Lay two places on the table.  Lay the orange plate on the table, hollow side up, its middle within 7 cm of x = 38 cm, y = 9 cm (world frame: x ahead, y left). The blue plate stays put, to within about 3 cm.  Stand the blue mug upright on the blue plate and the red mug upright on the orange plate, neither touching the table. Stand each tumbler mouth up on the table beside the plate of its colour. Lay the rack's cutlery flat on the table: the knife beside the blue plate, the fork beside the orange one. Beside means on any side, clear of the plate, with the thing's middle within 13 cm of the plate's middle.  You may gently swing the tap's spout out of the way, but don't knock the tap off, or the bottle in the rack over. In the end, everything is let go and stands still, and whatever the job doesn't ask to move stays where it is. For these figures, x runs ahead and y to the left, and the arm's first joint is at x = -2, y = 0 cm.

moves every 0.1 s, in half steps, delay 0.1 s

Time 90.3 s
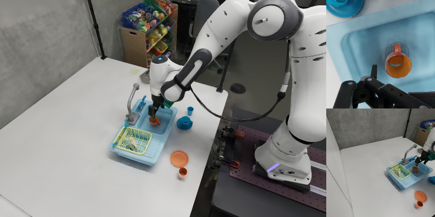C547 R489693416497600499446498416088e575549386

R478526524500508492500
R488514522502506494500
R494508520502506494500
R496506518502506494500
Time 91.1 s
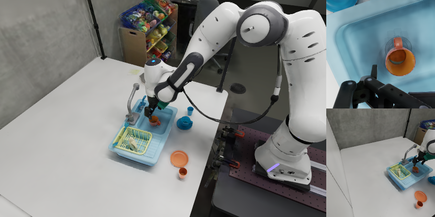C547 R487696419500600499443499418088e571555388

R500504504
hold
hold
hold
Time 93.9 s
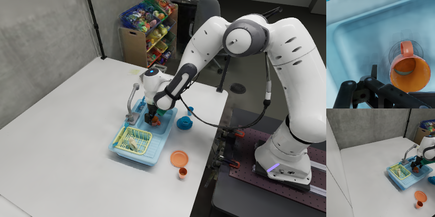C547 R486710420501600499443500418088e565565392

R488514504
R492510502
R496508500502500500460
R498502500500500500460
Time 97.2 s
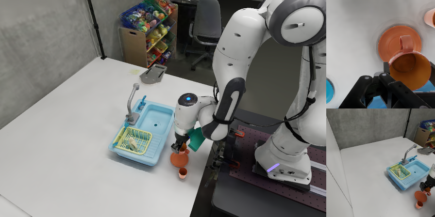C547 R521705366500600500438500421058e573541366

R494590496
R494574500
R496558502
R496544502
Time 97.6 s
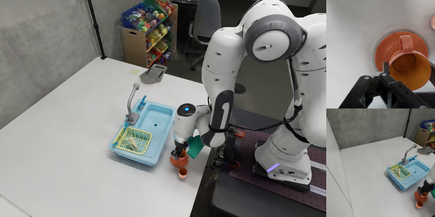C547 R521716366501600500437500422058e564549365

R498534502
R498522502
R500512502
R500506500
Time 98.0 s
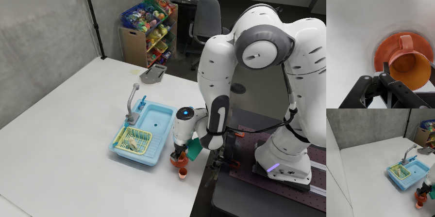C547 R521720366501600500437500422058e560553365

hold
hold
R502504500
R502504500
hold
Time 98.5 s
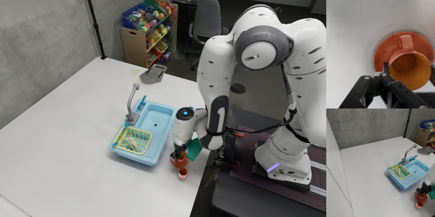C547 R521720366501600500437500422058e560553365

R500502500500500500518
R500502500500500500518
R500500500500500500518
R500500500500500500512
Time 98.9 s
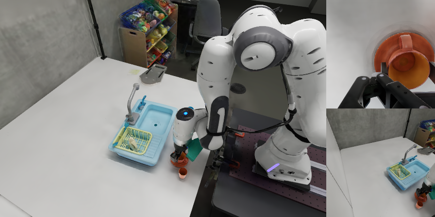C547 R521720366501600500437500422073e560554365

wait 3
R500486500
R500472500
R498444500
R500416500
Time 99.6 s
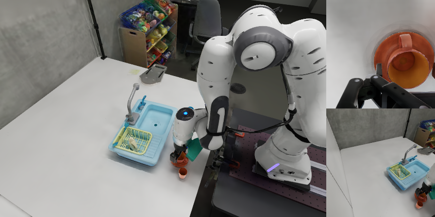C547 R520719366500600500437500422077e561552365

R494382506504510498500
R490356514508518494500
R474338522514532494490
R460328524518544492490
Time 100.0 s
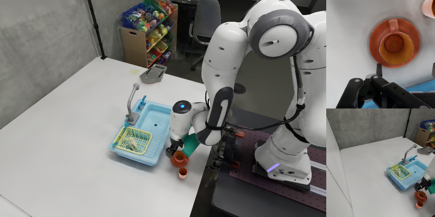C547 R513704368499600503432502427074e570543363

R442334528522556492485
R422346532526564494493
R400374536532574498485
R384402542536582500491
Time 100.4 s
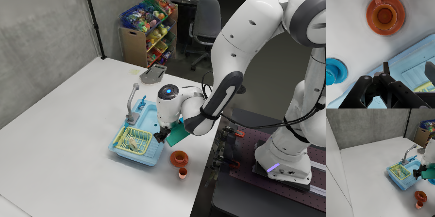C547 R500681374503599517413510452057e579535357

R370440552540588504484
R356470560544592506491
R354512562544588510493
R352544562544582512500
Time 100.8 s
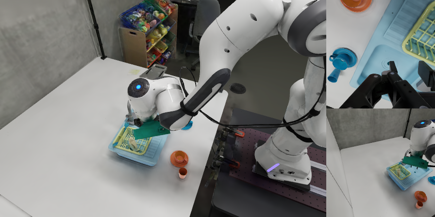C547 R481671381508594534400509499040e572540353

R362568564536562510500
R372578566528546506500
R386574568518530502500
R396564570512520500500
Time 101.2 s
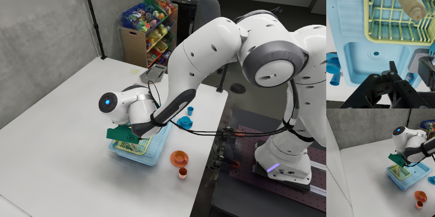C547 R462680390513588546404500526040e555557351

R414550558506512498500
R428540546500508496500
R448528530496506496500
R464520520494504494500
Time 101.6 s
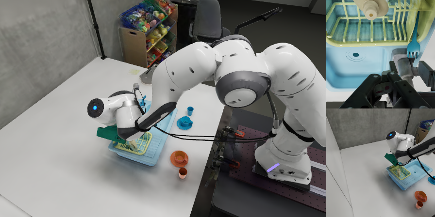C547 R451687399513585551405496530040e547572352

R480512508492502492500
R492504500490502492500
R500502494490502492500
R504500494490502492500
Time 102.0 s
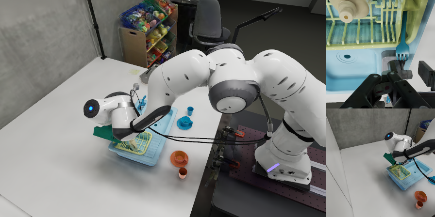C547 R447689401513585551405496531040e545577353

R506500494490502492500
R508500492490500492500
R506500494490500494500
R504500496494500496500
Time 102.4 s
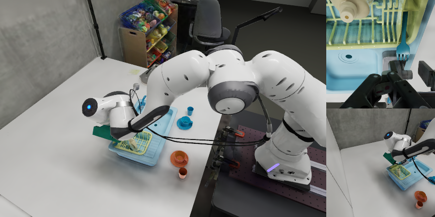C547 R448688401515586549405499532040e544578353

R502502496
R502502496
R500502496
hold
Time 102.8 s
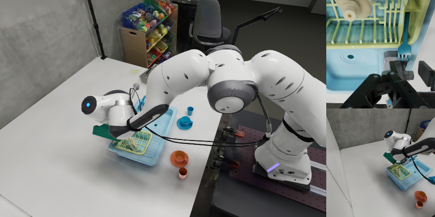C547 R448689400516586547405501532040e544578354

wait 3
R500510506
R498522512
R498536520
R496548524
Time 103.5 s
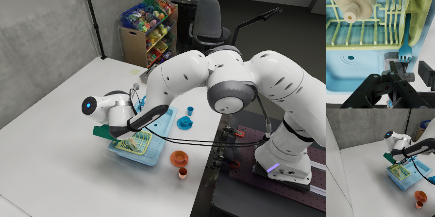C547 R448691401517586547405501532040e544580354

R494544524
R492538520
R490528516
R488522514
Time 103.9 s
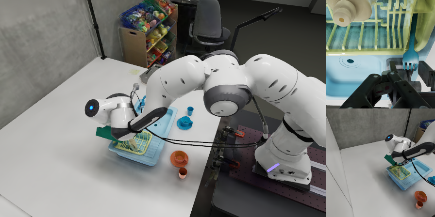C547 R450697404519586547406502533040e543584356

R488514510500496506500
R488508508500496506500
R488504506
R490502504
